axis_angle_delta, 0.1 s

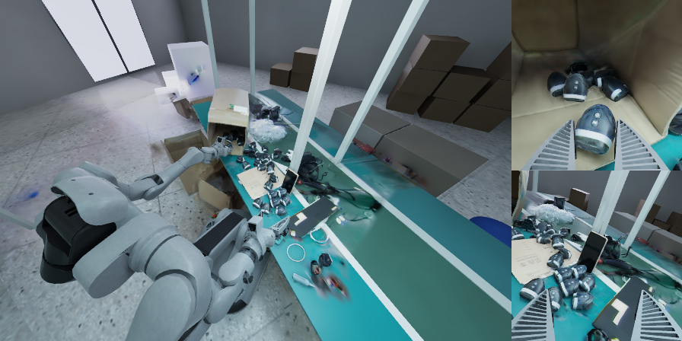R 356 -255 186, 92 1 -40, 14 -94 31, 119. L 756 311 68, 83 22 -51, 17 -97 -14, 57. Camera -2 -358 871, 59 33 -73, 50 -87 1

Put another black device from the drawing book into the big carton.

left position: 1.3 0.8 0.1; rotation: 0.23 -0.38 0.90 1.1; gripper: 5.3
